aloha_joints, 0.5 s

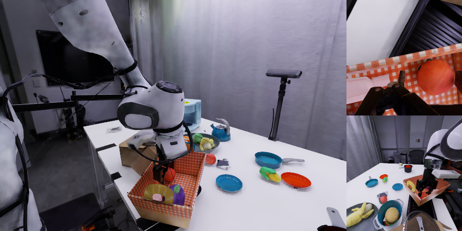R joints -4 -3 9 -158 46 157 27, 406 56 75, 12 28 -95, 87 43 23, 72. Camera 117 -400 446, 56 78 -27, 80 -59 -4
[-0.062, -0.061, 0.163, -2.752, 0.796, 2.741, 0.470, 0.81]

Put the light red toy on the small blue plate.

[-0.061, -0.023, 0.171, -2.723, 0.812, 2.754, 0.457, 0.81]
